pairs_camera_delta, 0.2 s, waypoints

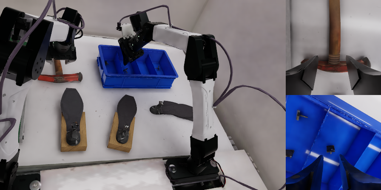R -71 -158 1052, -53 23 82, 71 -41 57, 30. L -329 -137 904, -45 7 89, 89 -6 46, 52. Camera 715, 30 -65 -69

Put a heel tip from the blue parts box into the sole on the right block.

R: position x=+0 y=+2 z=+1 rotation rx=-0.2 ry=+0.3 rz=-0.2 | L: position x=+0 y=+0 z=+0 grip=+1
